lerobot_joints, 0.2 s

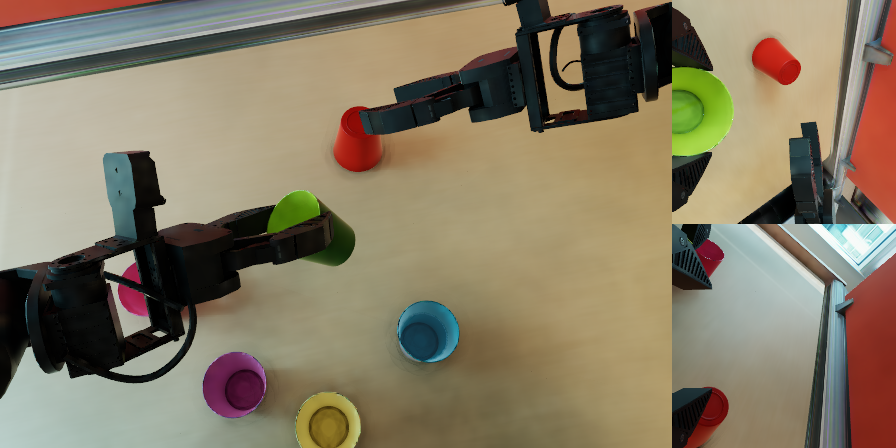R joints -37 -42 17 -101 -96 73 -6, 505 -87 199, 30 77 -57, 57 -62 -54, 90. L joints -20 55 -22 -129 114 48 29, 388 26 193, 35 -75 -56, -49 -65 58, 76. Camera 159 38 771, 35 -7 -93, -21 -98 0
{"right_j1.pos": -37.3, "right_j2.pos": -42.0, "right_j3.pos": 16.5, "right_j4.pos": -100.9, "right_j5.pos": -96.3, "right_j6.pos": 73.1, "right_j7.pos": -5.8, "right_grip.pos": 84, "left_j1.pos": -19.7, "left_j2.pos": 54.5, "left_j3.pos": -21.6, "left_j4.pos": -129.4, "left_j5.pos": 114.5, "left_j6.pos": 48.3, "left_j7.pos": 28.6, "left_grip.pos": 71}

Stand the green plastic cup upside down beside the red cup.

{"right_j1.pos": -28.3, "right_j2.pos": -43.2, "right_j3.pos": 10.2, "right_j4.pos": -104.6, "right_j5.pos": -108.7, "right_j6.pos": 68.3, "right_j7.pos": -13.6, "right_grip.pos": 84, "left_j1.pos": -16.7, "left_j2.pos": 52.6, "left_j3.pos": -19.4, "left_j4.pos": -126.5, "left_j5.pos": 117.5, "left_j6.pos": 43.8, "left_j7.pos": 25.8, "left_grip.pos": 60}
